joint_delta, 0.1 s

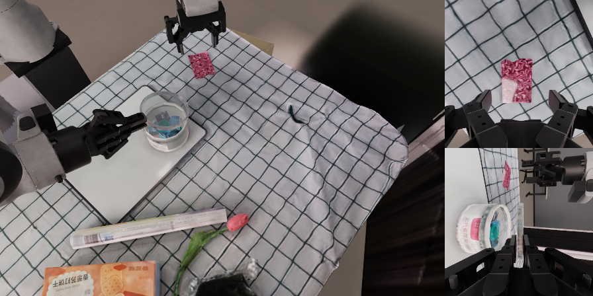R joints 14 38 23 -116 121 134 61, 475 257 115, 17 95 -27, 5 27 96, 9. L joints 10 14 23 -142 -13 155 30, 389 517 70, 0 -1 -100, -52 -85 1, 76. Camera 808 142 621, -30 33 -90, 75 67 0

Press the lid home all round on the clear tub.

R500500500500500500500492 L500518499516500499498500
